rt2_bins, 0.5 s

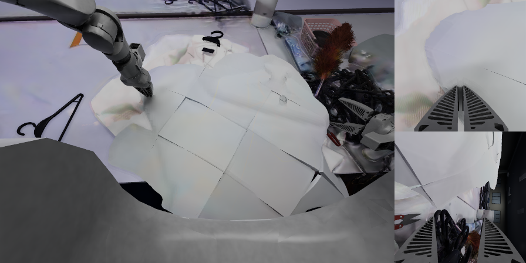R 310 -571 103, 85 37 -38, 35 16 92, 102. L 397 249 118, 27 -4 -96, -16 -99 0, 9. Base. Head 0 60. Camera -111 26 653, 50 1 -86, 0 -100 -1

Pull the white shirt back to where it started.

0 127 127 128 128 129 128 36 128 128 128 128 128 128 235 128 128 128 128 128
